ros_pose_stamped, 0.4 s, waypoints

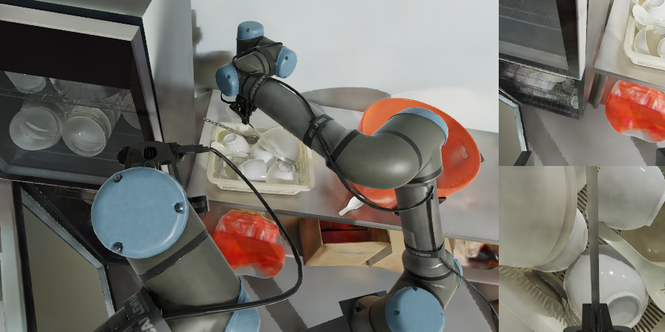R 685 -34 194, -19 -2 -98, -47 88 7, 6. L 262 232 430, 46 1 -89, 0 -100 -1, 88. Camera 5 184 932, 54 -21 -82, -21 -97 11
right_pose: {position: {x: 0.6850, y: -0.0339, z: 0.1937}, orientation: {x: 0.245, y: -0.965, z: -0.014, w: 0.094}}
right_gripper: {position: 0.0057}
left_pose: {position: {x: 0.2615, y: 0.2318, z: 0.4305}, orientation: {x: -0.971, y: 0.000, z: -0.239, w: 0.003}}
left_gripper: {position: 0.0876}

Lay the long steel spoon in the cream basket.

right_pose: {position: {x: 0.6109, y: -0.0159, z: 0.2077}, orientation: {x: 0.493, y: -0.861, z: -0.009, w: 0.124}}
right_gripper: {position: 0.0000}
